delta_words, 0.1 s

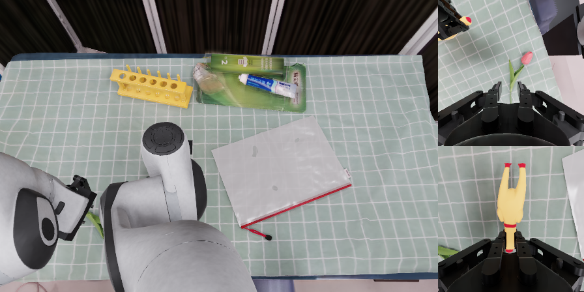R -120 788 180, -8 100 -5, 100 8 -2, 13. L -309 687 109, 4 100 1, -37 2 -93, 31. Camera 845, 0 93 36, 100 0 0

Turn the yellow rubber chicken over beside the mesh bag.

R left 7 down 13 near 3 tipaway 2 ccw 1 tipright 3 close 12 L left 4 down 1 near 3 tipnear 1 tipleft 2 open 1
